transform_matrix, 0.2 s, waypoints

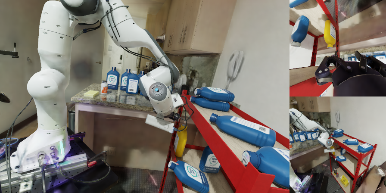R 492 -297 23, 77 22 -59, -25 97 4, 73. Camera -196 -661 342, 75 61 -27, 66 -74 15
matrix: -0.583 -0.247 0.774 0.492 -0.118 0.968 0.221 -0.297 -0.804 0.037 -0.594 0.023; gripper: 0.073

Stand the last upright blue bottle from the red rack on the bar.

matrix: -0.470 -0.199 0.860 0.484 -0.080 0.980 0.183 -0.333 -0.879 0.018 -0.476 0.025
